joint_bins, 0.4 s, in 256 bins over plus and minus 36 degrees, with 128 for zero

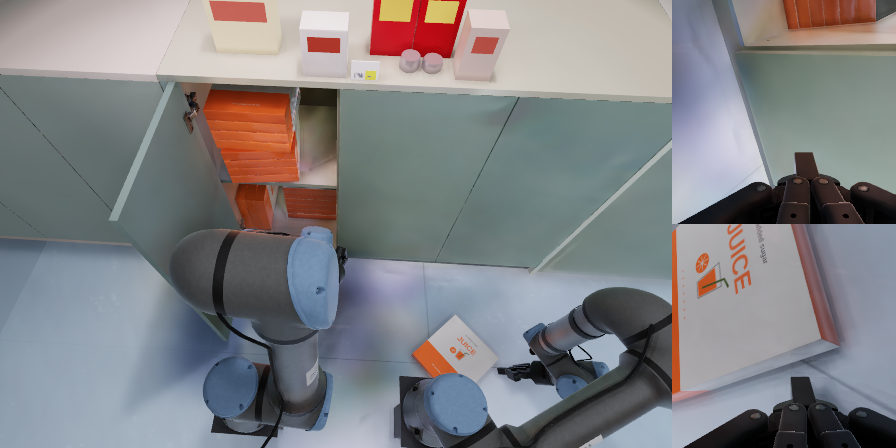R joints -149 -163 -104 -36 117 270, 186 -557 31, 13 66 -74, 43 -71 -56, 0. L joints -94 -103 -135 -168 -78 98, 407 16 384, 68 -25 -69, 67 -19 72, 0. Camera -111 7 1454, 51 3 -86, 7 -100 0

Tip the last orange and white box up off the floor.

128 128 128 128 128 128 0 120 110 144 128 133 133 0
